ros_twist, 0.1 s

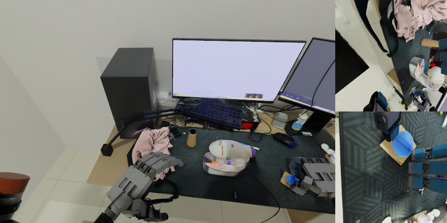R 455 -562 30, 4 -10 -99, -76 64 -10, 40, tips -99 -61 139, -107 -122 140, -73 -127 132, -48 -144 129. L 344 23 155, 0 -42 -91, 99 -10 5, 145, tips -105 36 147, -158 206 126, -127 221 126, -95 235 127. Base. Camera 128 1 743, 75 1 -66, 0 -100 -1

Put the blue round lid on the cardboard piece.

right_twist: {linear: {x: 0.007, y: 0.000, z: -0.039}, angular: {x: 0.00, y: 0.00, z: 0.00}}
right_gripper: {position: 0.040}
right_thumb: {thumb_x: 0.000, thumb_y: 0.000, thumb_z: 0.000}
right_index: {index_x: 0.000, index_y: 0.000, index_z: 0.000}
right_middle: {middle_x: 0.000, middle_y: 0.000, middle_z: 0.000}
right_ring: {ring_x: 0.000, ring_y: 0.000, ring_z: 0.000}
left_twist: {linear: {x: 0.000, y: 0.000, z: 0.000}, angular: {x: 0.00, y: 0.00, z: 0.00}}
left_gripper: {position: 0.144}
left_thumb: {thumb_x: 0.000, thumb_y: 0.000, thumb_z: 0.000}
left_index: {index_x: 0.000, index_y: 0.000, index_z: 0.000}
left_middle: {middle_x: 0.000, middle_y: 0.000, middle_z: 0.000}
left_ring: {ring_x: 0.000, ring_y: 0.000, ring_z: 0.000}
cmd_vel: {linear: {x: 0.000, y: 0.000}, angular: {z: 0.00}}
